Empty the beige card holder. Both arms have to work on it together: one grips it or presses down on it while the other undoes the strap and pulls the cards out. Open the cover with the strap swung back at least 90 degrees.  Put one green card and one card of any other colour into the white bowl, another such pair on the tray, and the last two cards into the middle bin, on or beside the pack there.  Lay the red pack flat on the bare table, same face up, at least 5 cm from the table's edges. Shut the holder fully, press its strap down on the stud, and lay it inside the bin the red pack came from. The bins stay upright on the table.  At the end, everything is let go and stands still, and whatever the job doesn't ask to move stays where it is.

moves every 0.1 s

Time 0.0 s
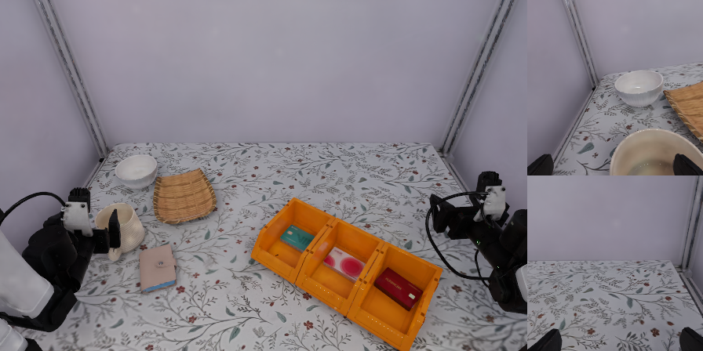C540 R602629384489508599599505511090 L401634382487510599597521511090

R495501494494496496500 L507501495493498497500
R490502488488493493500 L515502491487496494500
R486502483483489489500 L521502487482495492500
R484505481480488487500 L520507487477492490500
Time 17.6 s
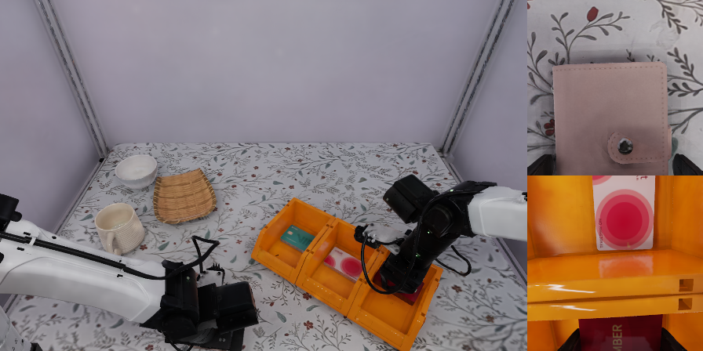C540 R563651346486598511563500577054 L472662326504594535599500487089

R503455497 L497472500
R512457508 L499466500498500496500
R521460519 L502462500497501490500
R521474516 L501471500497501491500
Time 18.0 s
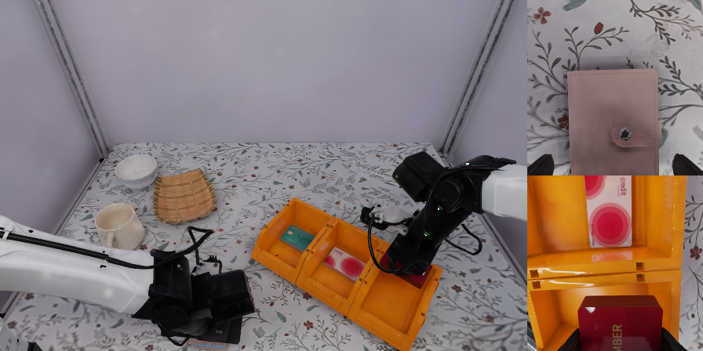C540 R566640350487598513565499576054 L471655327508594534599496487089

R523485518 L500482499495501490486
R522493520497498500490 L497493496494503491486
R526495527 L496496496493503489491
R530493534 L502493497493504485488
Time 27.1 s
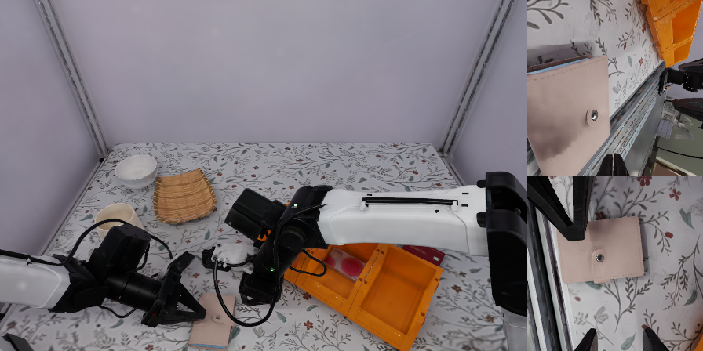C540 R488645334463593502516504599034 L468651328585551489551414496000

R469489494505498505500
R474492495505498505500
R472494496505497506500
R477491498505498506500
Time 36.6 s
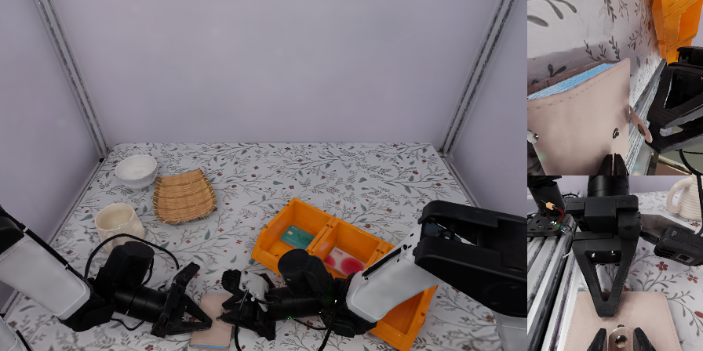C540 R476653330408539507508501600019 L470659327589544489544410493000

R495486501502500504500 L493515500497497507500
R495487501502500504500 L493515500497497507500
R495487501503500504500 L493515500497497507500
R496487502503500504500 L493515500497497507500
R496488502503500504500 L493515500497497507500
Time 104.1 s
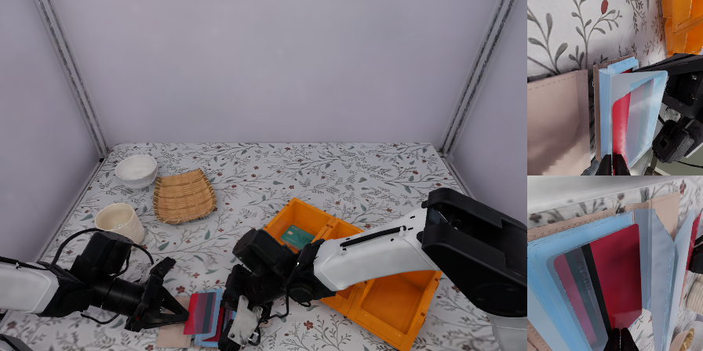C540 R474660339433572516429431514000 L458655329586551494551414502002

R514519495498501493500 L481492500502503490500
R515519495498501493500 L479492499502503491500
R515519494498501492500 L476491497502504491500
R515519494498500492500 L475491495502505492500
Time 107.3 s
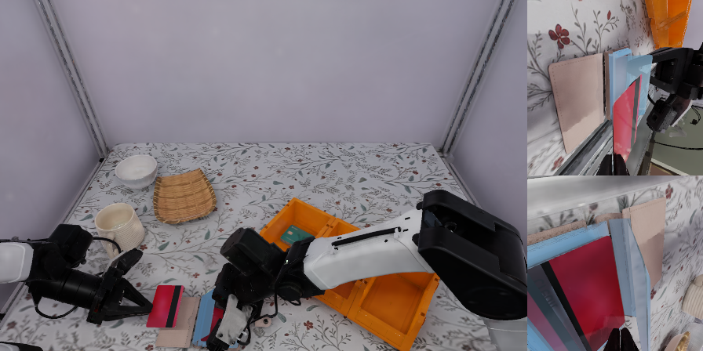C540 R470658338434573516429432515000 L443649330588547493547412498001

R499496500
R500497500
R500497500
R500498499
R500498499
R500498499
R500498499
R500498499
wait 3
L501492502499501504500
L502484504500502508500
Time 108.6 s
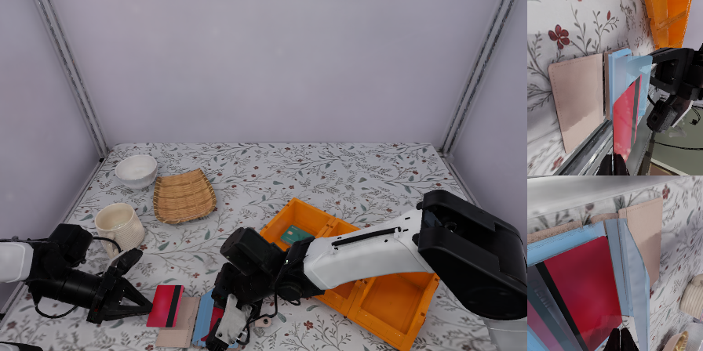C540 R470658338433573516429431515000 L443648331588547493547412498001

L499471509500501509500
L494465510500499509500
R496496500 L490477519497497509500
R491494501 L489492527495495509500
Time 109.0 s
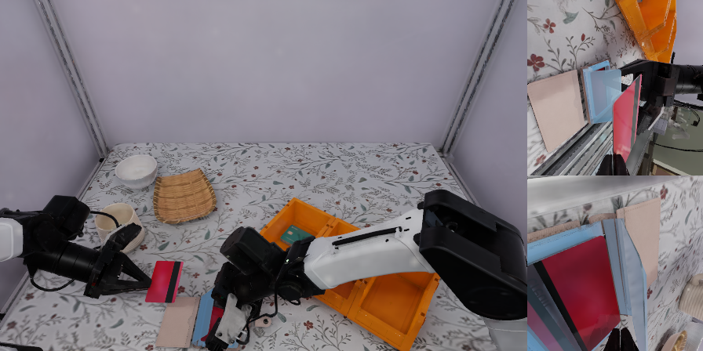C540 R469657338433572517429431515000 L443636337587550495550413495001

R488493501 L489503534494495509500
R486495502 L489507539496495509500
R487503499499500498500 L489505543499495508500
R489511497499500496500 L489504546500495508500
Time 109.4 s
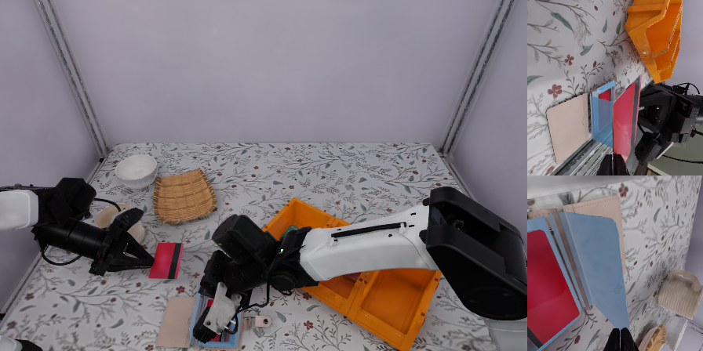C540 R464649340428568518434426513000 L442637349585553496553415501001

R494519496498501495500 L491505533501496507500
R494526497498501494500 L491505534501495508500
R494530498498501494500 L491504537501495508500
R490529500498501494500 L490504547501494508500
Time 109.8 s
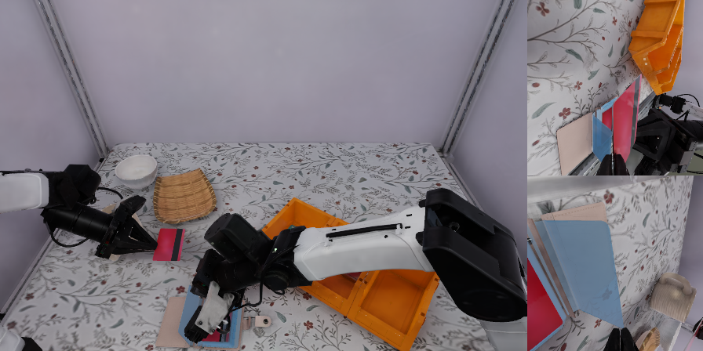C540 R460648340427567518435425512000 L441637360583555498555417504001

R493526500498502495500 L491505537501495507500
R492526500499502495500 L490505536500495507500
R492528500499502496500 L490504537500495508500
R488529500499501497500 L489503548501494508500
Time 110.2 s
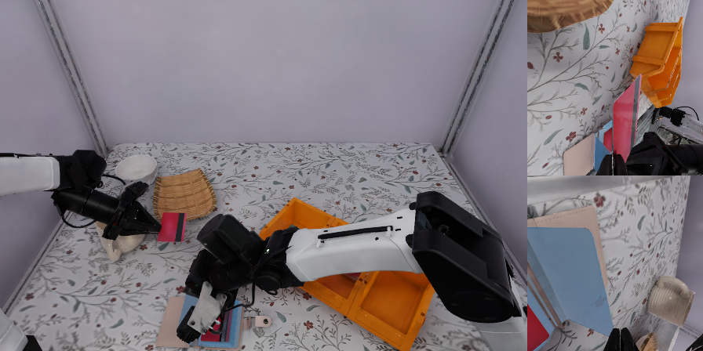C540 R457648340427566517435425513000 L440637372582558501557418505001

R491529500499501496500 L490505535500495507500
R491529501499502497500 L489506533499494507500
R489528502500502499500 L489505536499494508500
R488530502 L489504546499493508500
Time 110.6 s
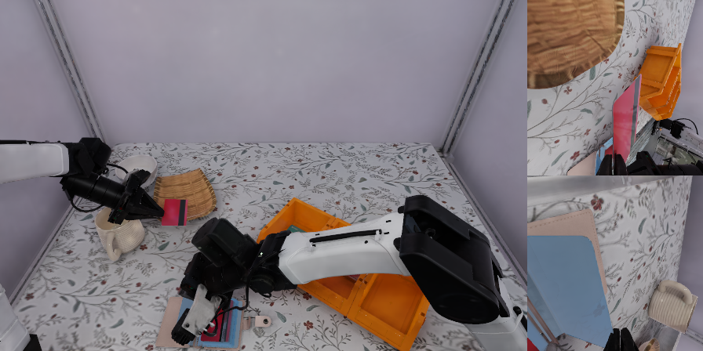C540 R454650340426565517436424513000 L439637383580560504559420507001

R490529501500501499500 L490505535499495508500
R491531501500501499500 L489506533498494508500
R493532501500502499500 L488506534498494508500
R492535501 L488504543498493508500
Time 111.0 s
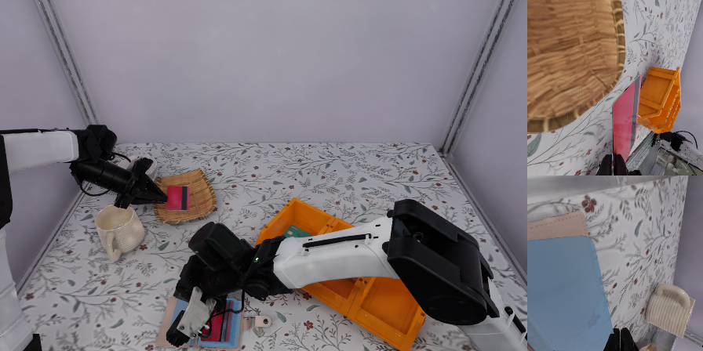C540 R451652340424563517439422512000 L439637395578562507561422509001

R494534501500502498500 L488505533498494507500
R495535501500502497500 L488506532498494507500
R497537501500502497500 L488506533497494508500
R497538502500502497500 L487505543497493508500
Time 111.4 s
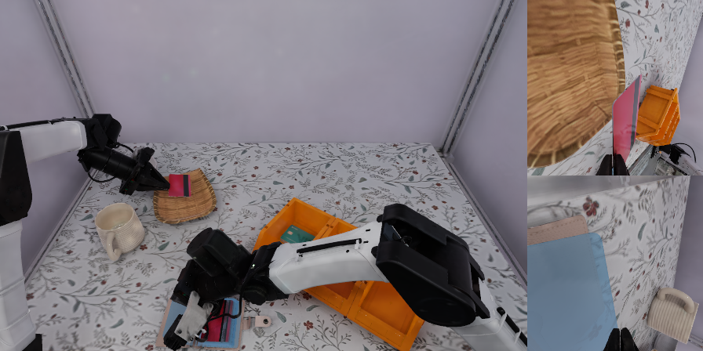C540 R450655340423562517439421512000 L438637407576564510563423511001

R497534502500502498500 L488506532498494508500
R498527501 L488512526497494508500
R498522501 L488517524496494508500
R505509499500502497500 L489523524497494508500
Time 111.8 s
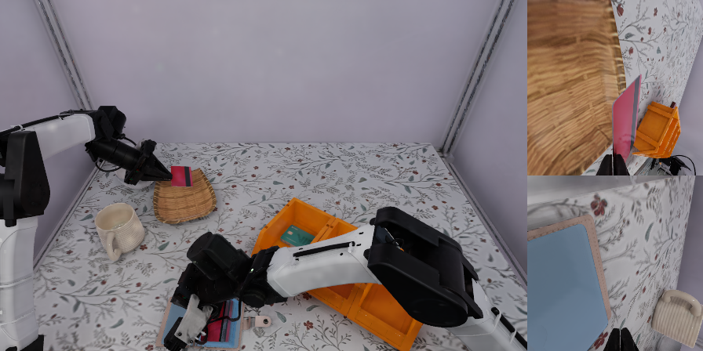C540 R449657340423561517440421512000 L437640417574566512565425514001

R513497497499502495500 L489530519498494507500
R524490495499502493500 L490536507497494507500
R534482494499502492500 L491536506500494507500
R543484496499502492500 L492538505501495507500
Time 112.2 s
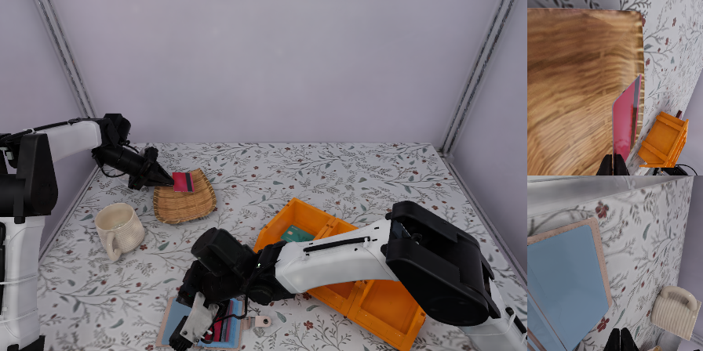C540 R454652338424563517438423513000 L436648418572568512566427519001

R549494499499501492500 L493537506501495507500
R547508500499501491500 L494531508502496506500
R551518504499501489500 L494522508503497506500
R549518505499501490500 L495514506503498505500
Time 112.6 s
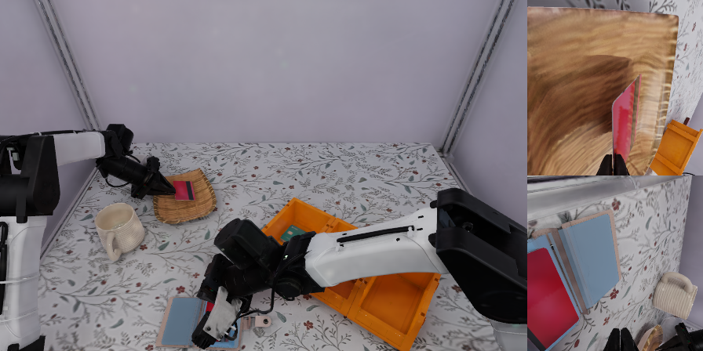C540 R466648337427566517435425514000 L435655418571569514566428521001

R547515502499500491500 L495509505502498505500
R535510501500499493500 L495508504501498505500
R527513500500499495500 L495508503501498505500
R524518500500499495500 L495508502501498505500
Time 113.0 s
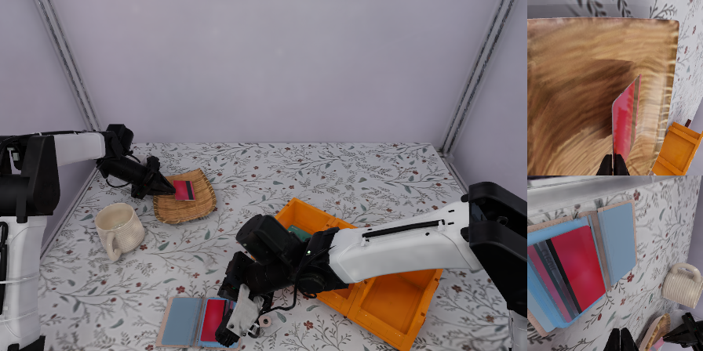C540 R475648337430569517433427515000 L435655419570570515567429520001

R525524499499499494500 L496508502501499504500
R521520502500499496500 L498505501500499503500
R516513503
R513510503
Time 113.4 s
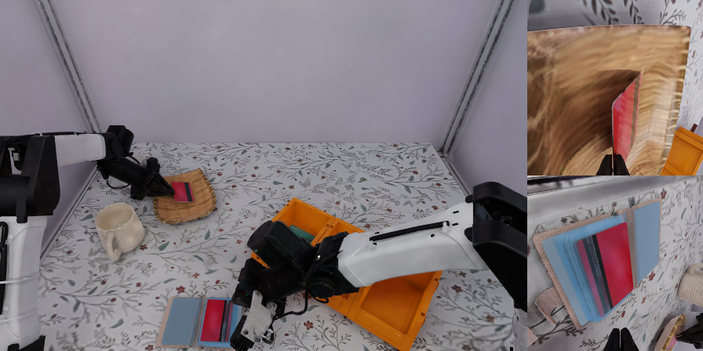C540 R481652336432572516430430516000 L434657420568572516569430521001

R512509502
R512510502
R513511502501500498500
R511511503
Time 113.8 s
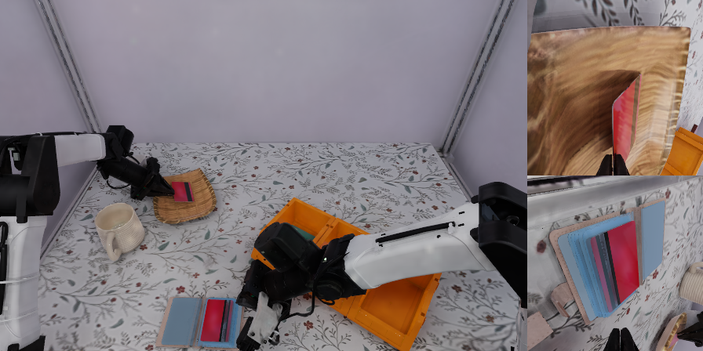C540 R483653336432571516430430515000 L434657420568572516569431521001

R508509503
R506509503
R506509503
R506509503
R506509503
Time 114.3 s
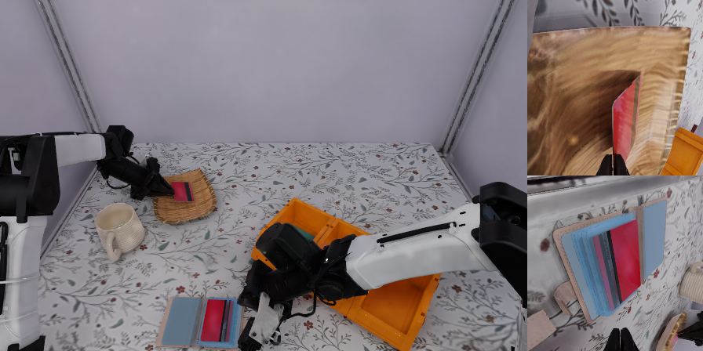C540 R484653336432571516430430515000 L434657420568572516569431521001

R506508503
R504506502
R502504501
R500503500
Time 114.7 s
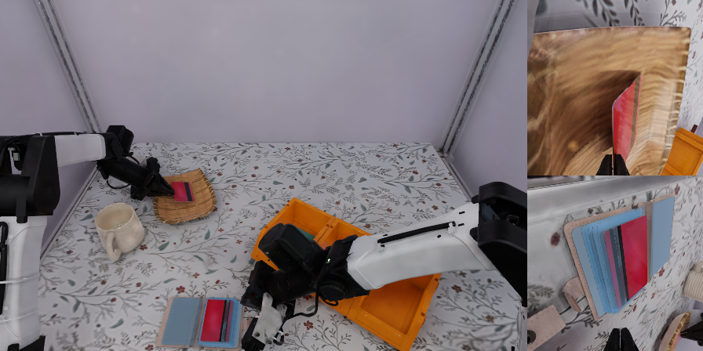C540 R485654337432572517430430515000 L434657420567572516569431521001

R500502500
R500502500
R500502500
R500502500
R500502500
R500502500
R500502500
R500502500
R500502500
R500502500
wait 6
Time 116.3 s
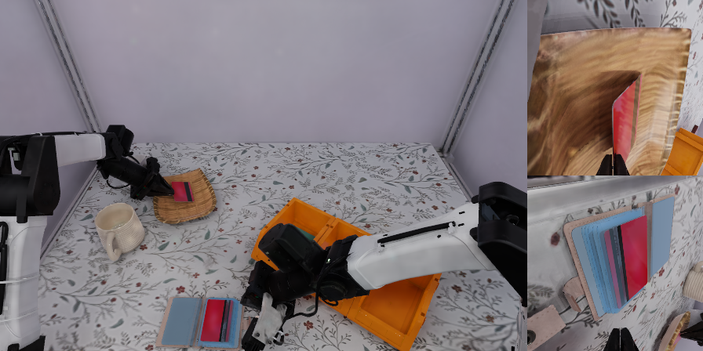C540 R485654337432572517430430515000 L434657420567572516569431521001

L500500499500500500514
L500500499500500500511
L500500500500500500507
hold
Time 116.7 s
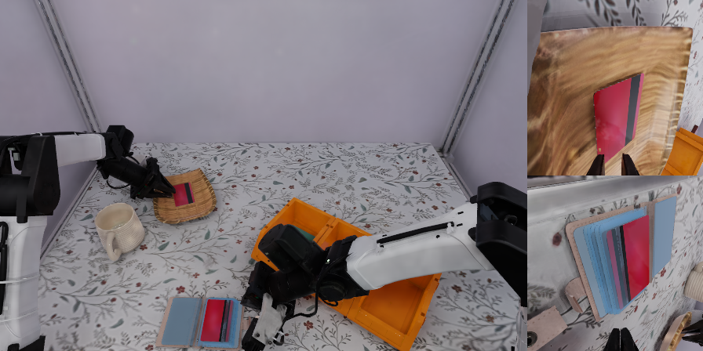C540 R485655337433572517429431515000 L434657420567572516569431521012

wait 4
L496490499
L492480498
L491465497501501499500
L490450499502502499500
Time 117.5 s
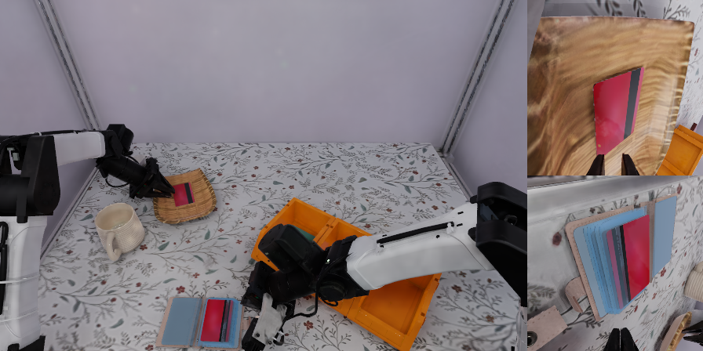C540 R485655337433572517429431515000 L434655419567573514569432523012

L494445489503503499500
L499444477504505498500
L505456461503505497500
L510466453503506497500
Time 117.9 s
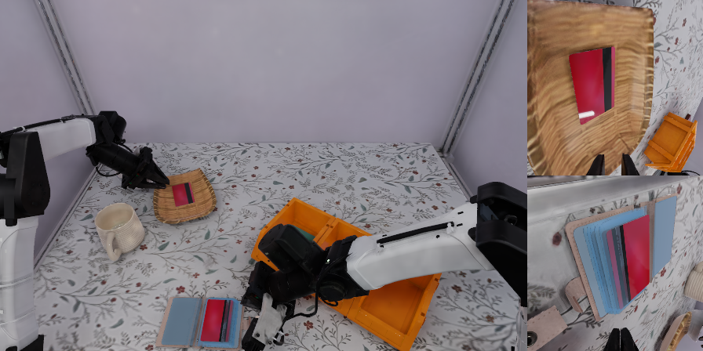C540 R485655337433572517429431515000 L433644413567573513570432521012

L514477451503506496500
L517483453504507496500
L520485457506507496500
L521483459507507495500
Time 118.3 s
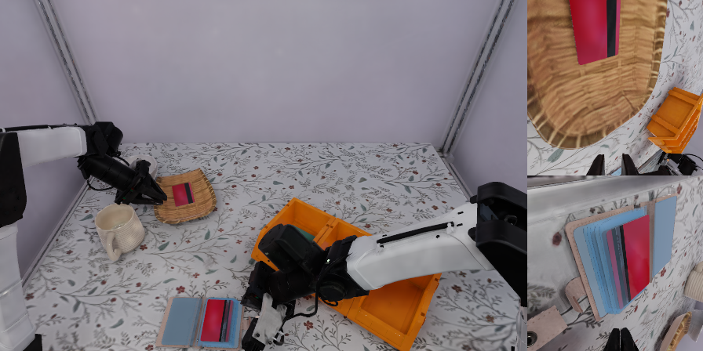C540 R485655337433572517429431515000 L436644397568573507571432521012

L516482474508506495500
L515482474508505495500
L515484471508505495500
L518488460506506496500
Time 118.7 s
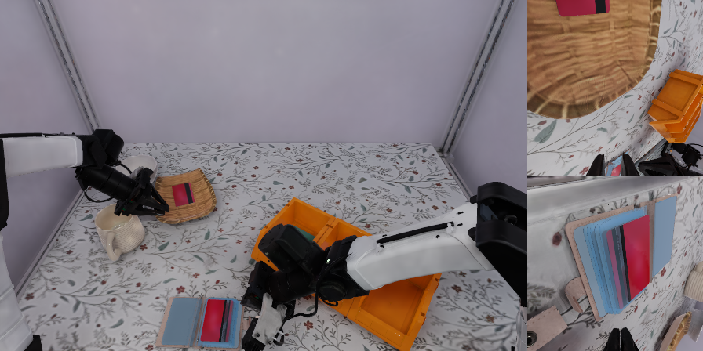C540 R485655337433572517429431515000 L439643387569572505570431518012

L515485470506505496500
L517484472507505495500
L516487470506504495500
L517491460504504495500
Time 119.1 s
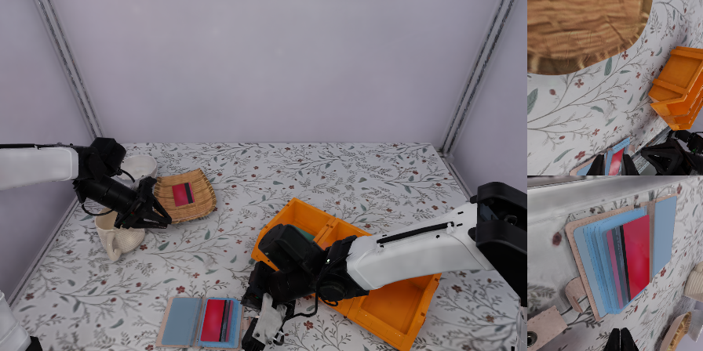C540 R485655337433572517429431515000 L443642376570571503571430513012

L513489470504503495500
L515488471505503495500
L515489470505503495500
L517493460504504495500
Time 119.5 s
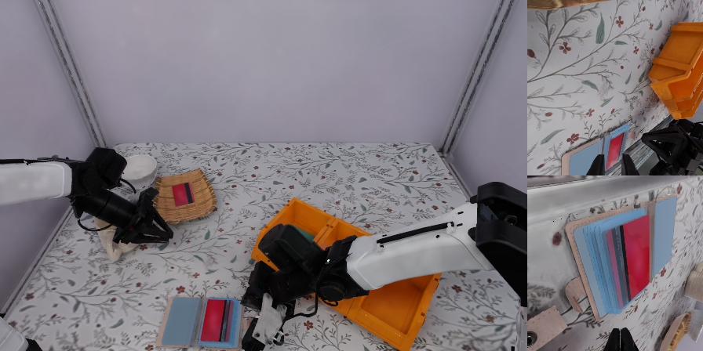C540 R485655337433572517429431515000 L447641365571570501570429510012

L514491470504503495500
L515490471504503495500
L515492470503503495500
L516495460502503495500
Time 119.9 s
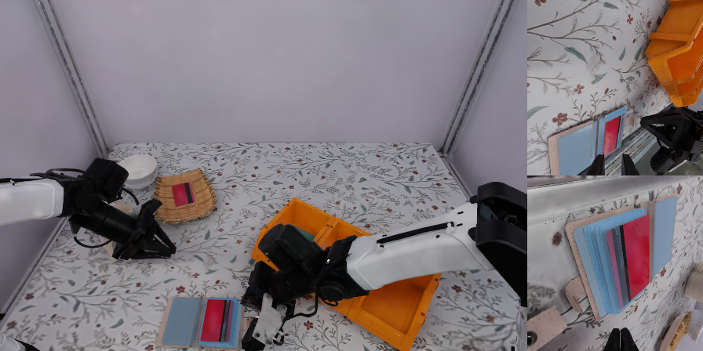C540 R485655337433572517429431515000 L450640354572569499569428506012

L514494469502503496500
L513493470503502496500
L513494471503502496500
L514498462502503496500
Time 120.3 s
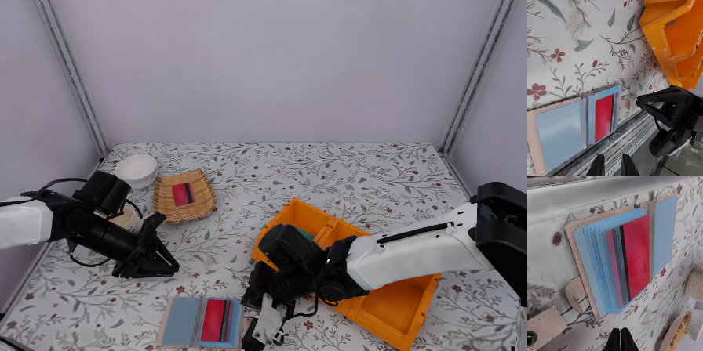C540 R485655337433572517429431515000 L454639342574567496568426503012

L512497471502502497500
L511502474503501497500
L510509475503500498500
L508511479
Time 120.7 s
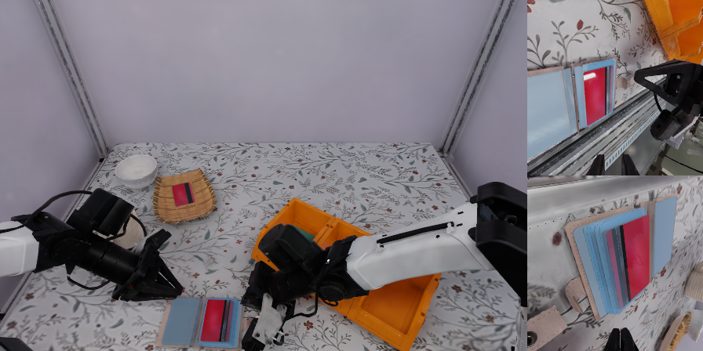C540 R485655337433572517429431515000 L458640331574566492566425500012

L507515488503500498500
L505518502504499498500
L502523505504499498500
L502523504504500498500
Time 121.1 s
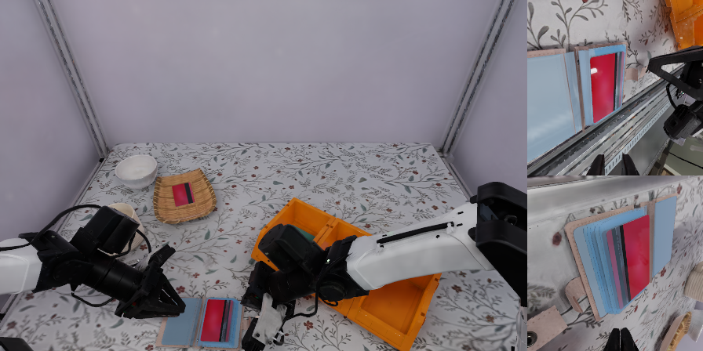C540 R485655337433572517429431515000 L459647327574566490567425500012

L503517505505500497500
L504512506506500497500
L504509506505500497500
L503508506505500497500
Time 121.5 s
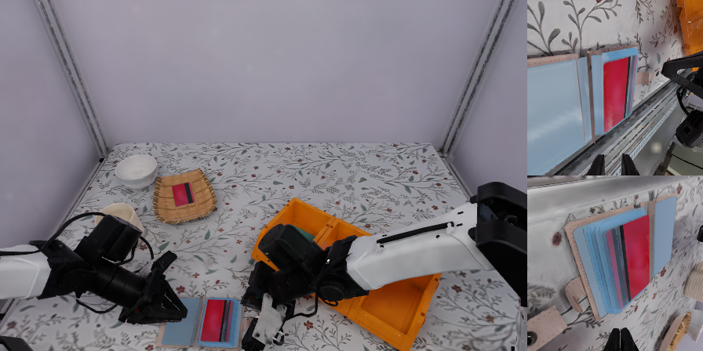C540 R485655337433572517429431515000 L459651328575566490566425499012

L502509505504500498500
L501509504504501498500
L502509503504501498500
L502505503504501498500
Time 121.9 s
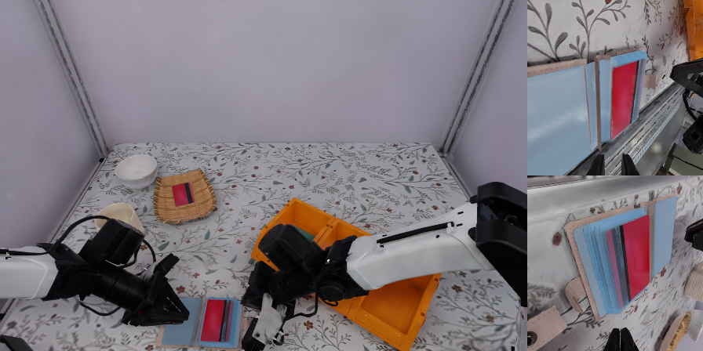C540 R485655337433572517429431515000 L459654328575566490566425500012

L501503502504501498500
L501500502504501498500
L501500502504501498500
L501500501504501498500
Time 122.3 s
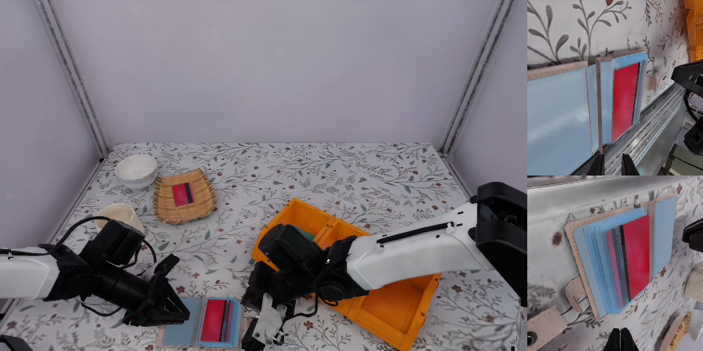C540 R485655337433572517429431515000 L459654328575566491566425499012

L501500501504501498500
L500500501503501498500
L501499502503501499500
L501498502
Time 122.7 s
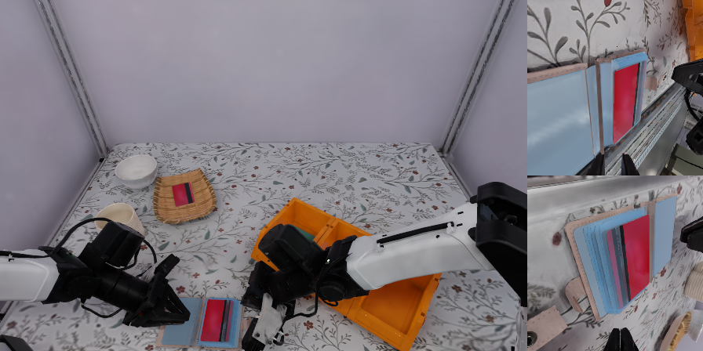C540 R485655337433572517429431515000 L459655328575565491565424497012

L501498501
hold
hold
L506504500500498500500
L512509500500497500500
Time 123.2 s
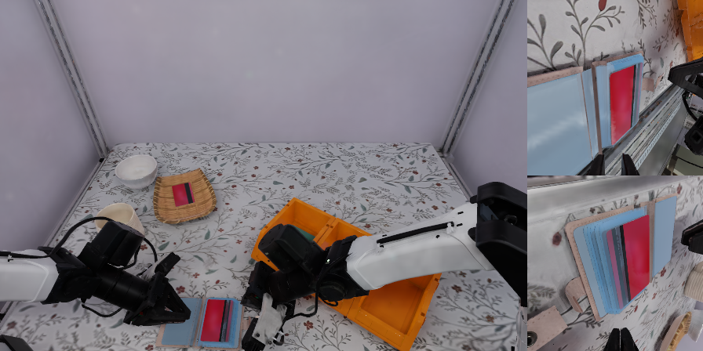C540 R485655337433572517429431515000 L460654328576564492564423495012

L511510501499496500500
L511512502498496501500
L509510506499495501500
L509510506500495500500
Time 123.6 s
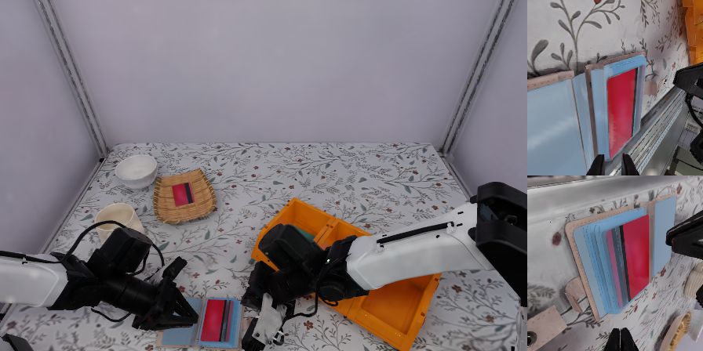C540 R485655337433572517429431515000 L463657328576564493564423496012

L508510504499496501500
L507510504499497501500
L507508505499497501500
L507507504499497500500
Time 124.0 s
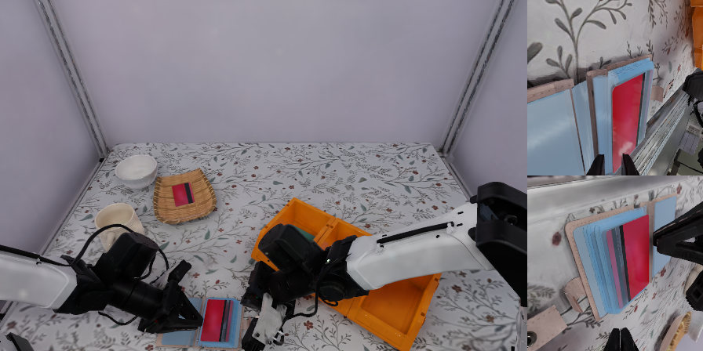C540 R485655337433572517429431515000 L465660328576565493565424496012

L507506504500497500500
L505505504500497500500
L502504503499497501500
L500504502499497501500
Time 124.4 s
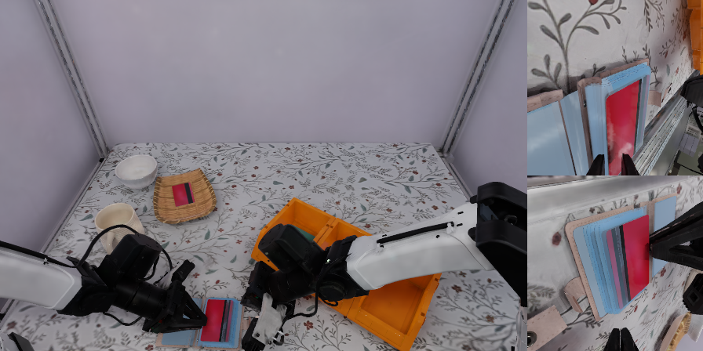C540 R485655337433572517429431515000 L467660328577564494564423496012

L500504501498497502500
L500504501498497502500
L499504501498498502500
L499503501
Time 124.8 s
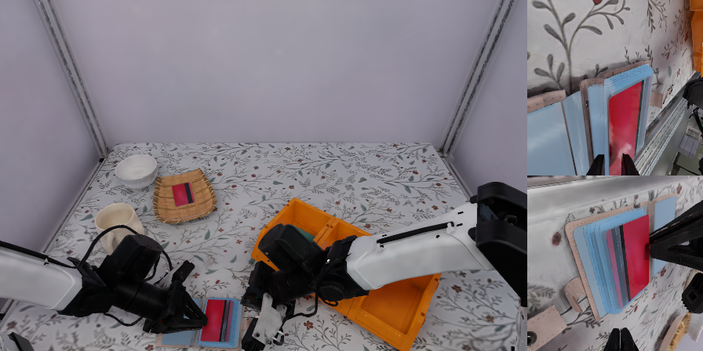C540 R485655337433572517429431515000 L467661328576564494564423497012

L499502501
hold
hold
hold
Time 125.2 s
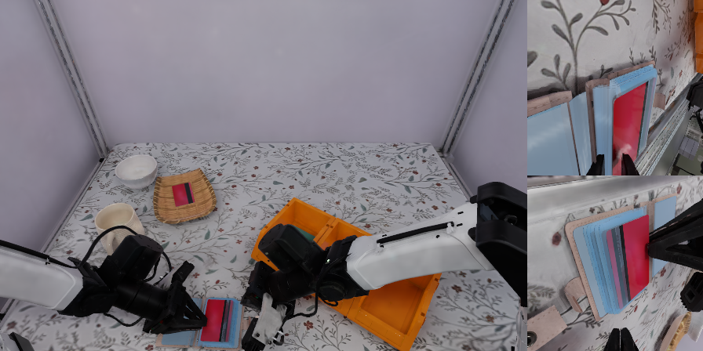C540 R485655337433572517429431515000 L467661328576565494565424498012

hold
L501500500500500500495
L501500500500500500495
L501500500500500500495
L500499501500500500495
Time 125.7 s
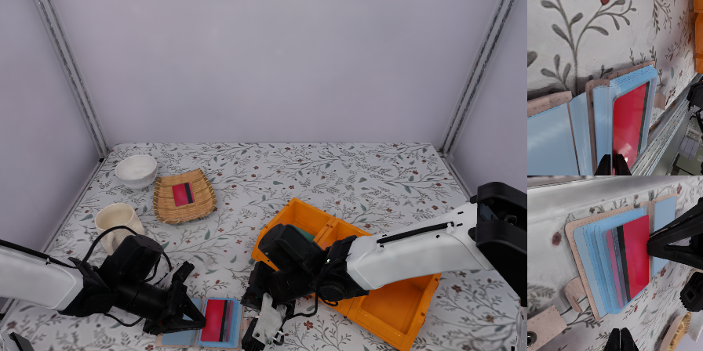C540 R485655337433572517429431515000 L467661328576565494565424498002

hold
hold
hold
hold
L500500500500500500507
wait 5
L497497500500500498500
L495494500500500495500
L491490499500500493500
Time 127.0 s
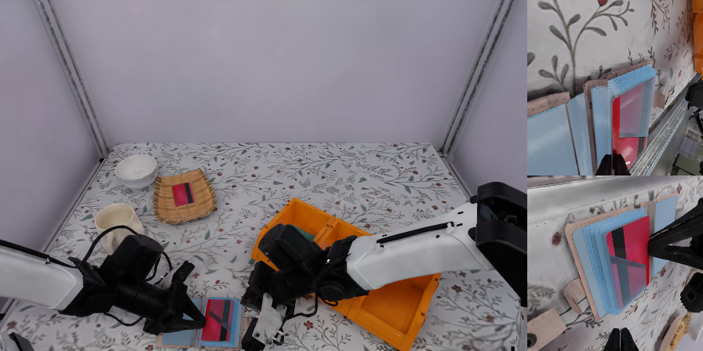C540 R485655337433572517429431515000 L467661329576564495564423499002

L488486499500500490500
L486483499500501488500
L488482497500502487500
L492486496500503490500
